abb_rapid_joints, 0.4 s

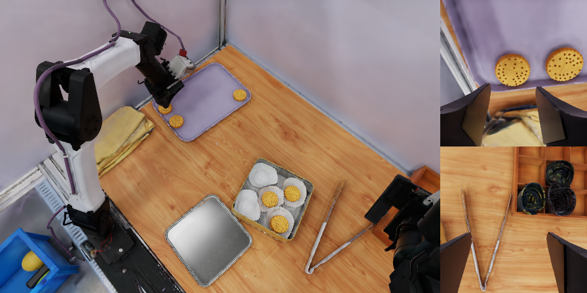R joints 20 100 99 -37 21 1, 468 -196 273, 82 -7 -57, 5 -98 19, 86. L joints 27 120 96 -53 12 41, 386 493 63, 28 -9 -95, -25 -97 2, 53. Camera 156 2 764, 31 30 -90, 71 -71 0
T_ROB_R: MoveAbsJ [20.0,99.8,99.5,-36.7,20.6,1.2], vmax, fine, tool0;
T_ROB_R: g_MoveTo 86.2;
T_ROB_L: MoveAbsJ [27.3,120.2,96.2,-53.3,12.3,40.6], vmax, fine, tool0;
T_ROB_L: g_MoveTo 53.3;

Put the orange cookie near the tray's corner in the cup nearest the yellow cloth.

T_ROB_L: MoveAbsJ [27.5,120.0,96.2,-53.3,11.7,40.6], vmax, fine, tool0;
T_ROB_L: g_MoveTo 52.2;
